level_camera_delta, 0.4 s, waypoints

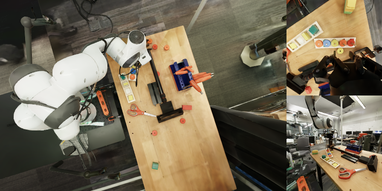R -36 994 299, -3 100 0, 19 0 98, 53. Camera 1072, 0 100 6, 100 1 0

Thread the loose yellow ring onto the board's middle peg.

R518522498500498498501
